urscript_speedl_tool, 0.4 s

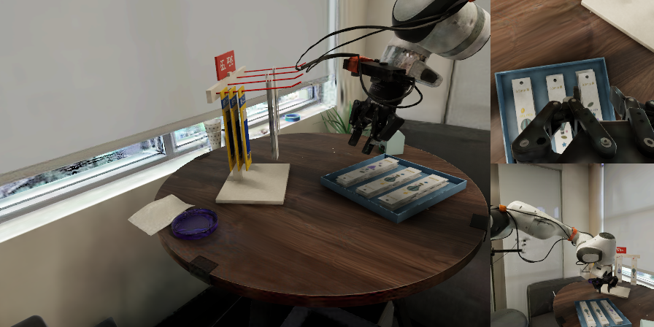R 242 284 708, -42 90 -7, -34 -9 93, 47. Camera 386, -4 39 92, 100 9 0

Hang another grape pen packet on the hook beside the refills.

speedl(in_tool([-0.054, -0.006, 0.048, 0.17, -0.45, -0.16]), a=5)
rq_move(119)
